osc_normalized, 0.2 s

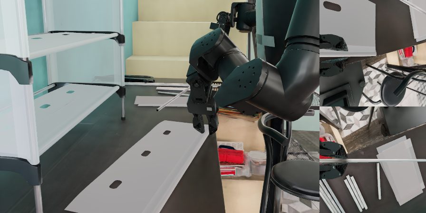R 199 -693 102, 27 17 -95, 91 -36 19, 10. L 216 -96 14, -12 -55 -83, -98 21 1, 16. Camera 246 951 377, 11 -96 -26, -99 -12 1

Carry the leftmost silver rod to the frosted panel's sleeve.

[0.022, 0.023, 0.023, -0.016, 0.012, 0.101, 1.00, 0.005, 0.041, 0.000, 0.001, -0.001, 0.012, 1.00]
